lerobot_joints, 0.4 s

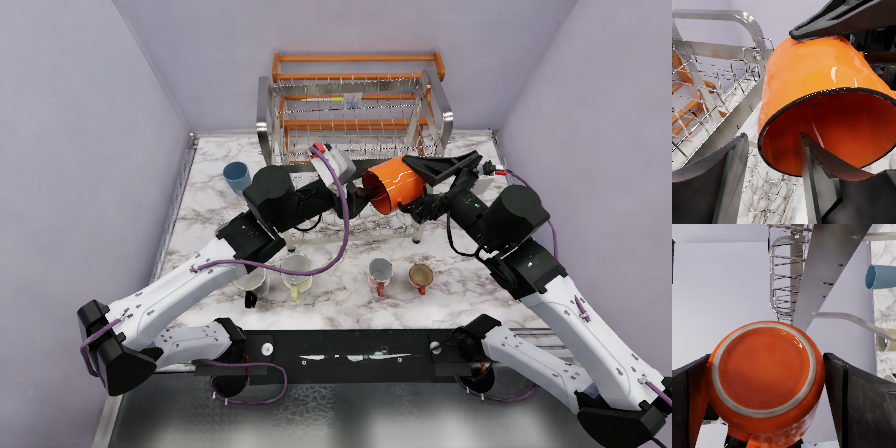R joints 31 48 52 -4 -4 89, 250 -100 397, 82 57 0, 1 0 -100, 85. L joints -48 68 63 11 15 3, 248 -28 386, 45 -89 10, -88 -46 -9, 43. Camera -113 42 855, 49 -1 -87, -1 -100 0
{"right_j1.pos": 31.0, "right_j2.pos": 47.6, "right_j3.pos": 52.3, "right_j4.pos": -3.5, "right_j5.pos": -3.8, "right_j6.pos": 88.9, "right_grip.pos": 97, "left_j1.pos": -48.0, "left_j2.pos": 68.5, "left_j3.pos": 63.4, "left_j4.pos": 11.2, "left_j5.pos": 15.1, "left_j6.pos": 2.6, "left_grip.pos": 49}

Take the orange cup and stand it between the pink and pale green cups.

{"right_j1.pos": 31.0, "right_j2.pos": 47.6, "right_j3.pos": 52.5, "right_j4.pos": -3.7, "right_j5.pos": -3.8, "right_j6.pos": 88.9, "right_grip.pos": 50, "left_j1.pos": -47.9, "left_j2.pos": 68.4, "left_j3.pos": 65.6, "left_j4.pos": 11.0, "left_j5.pos": 14.6, "left_j6.pos": 2.3, "left_grip.pos": 50}
